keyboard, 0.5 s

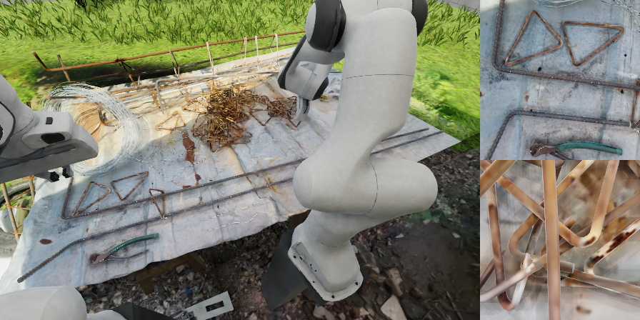R 279 676 848, -15 98 10, 18 -7 98, 5. L -408 419 295, 0 100 0, 92 0 40, 16. Camera 708, 1 77 63, 100 -1 0

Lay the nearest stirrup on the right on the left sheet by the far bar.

R> a99 r31 s52 k1 q1 l2 x5
